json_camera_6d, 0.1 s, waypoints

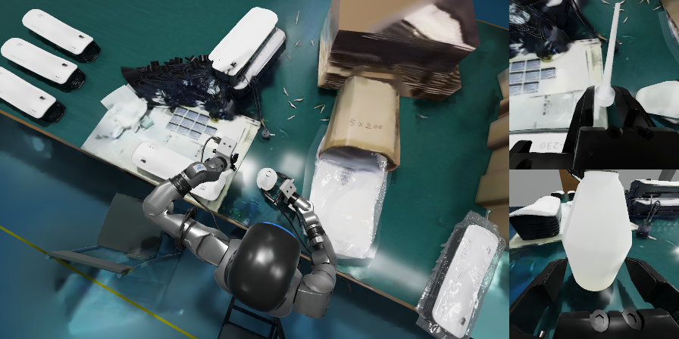R 60 48 896, -74 -54 39, 65 -73 22, 80. L -78 -59 835, 33 -38 86, 88 45 -13, 26. Camera 917, 0 -28 -96
{"right": {"position": [0.060, 0.048, 0.896], "rotation": [-0.165, -0.421, -0.892, 0.647, -0.729, 0.224], "gripper": 0.080}, "left": {"position": [-0.078, -0.059, 0.835], "rotation": [0.343, -0.805, -0.484, 0.881, 0.454, -0.132], "gripper": 0.026}}

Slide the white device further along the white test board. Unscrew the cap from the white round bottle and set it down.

{"right": {"position": [0.077, 0.061, 0.887], "rotation": [-0.156, -0.413, -0.897, 0.641, -0.733, 0.226], "gripper": 0.082}, "left": {"position": [-0.125, -0.075, 0.868], "rotation": [0.380, -0.896, -0.231, 0.899, 0.416, -0.135], "gripper": 0.001}}
